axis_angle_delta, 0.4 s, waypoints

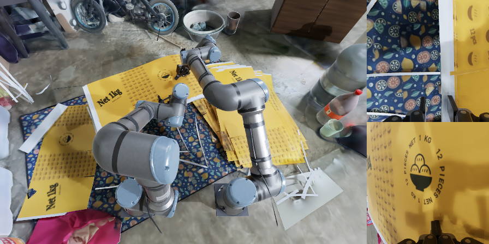R 726 45 274, -38 67 -64, 32 -56 -77, 1. L 493 58 255, 31 15 -94, 85 40 35, 30. Camera -151 12 1208, 50 -1 -86, -1 -100 0

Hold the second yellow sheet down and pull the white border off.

right position: -0.1 -0.1 -0.3; rotation: -0.77 0.58 0.25 0.4; gripper: 0.1
left position: -0.1 0.0 0.7; rotation: -0.21 0.97 -0.09 0.2; gripper: 3.0
